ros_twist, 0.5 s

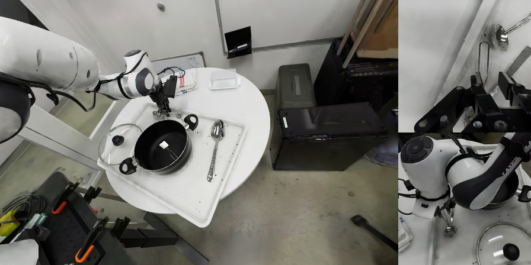R 682 113 36, -2 1 -100, -85 -52 1, 30. Camera 391 -463 604, 35 49 -80, 52 -81 -26

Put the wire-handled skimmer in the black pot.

twist: {linear: {x: -0.001, y: 0.000, z: -0.020}, angular: {x: 0.00, y: 0.00, z: 0.00}}
gripper: {position: 0.030}
